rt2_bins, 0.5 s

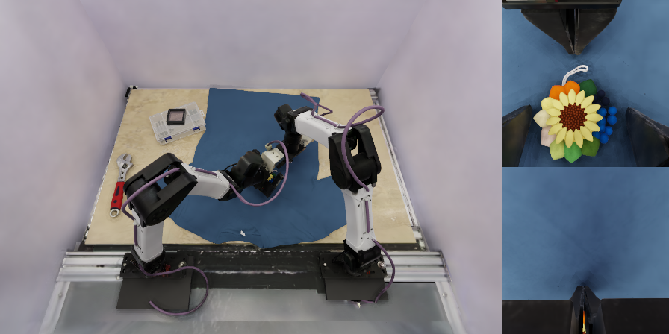R 360 -106 14, 0 0 -100, -74 -68 0, 0. L 309 -53 21, 53 -61 -58, -75 -66 1, 88. Camera -110 11 855, 48 0 -88, 0 -100 0

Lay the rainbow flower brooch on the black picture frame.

0 128 129 128 128 128 128 255 128 128 128 128 128 128 0
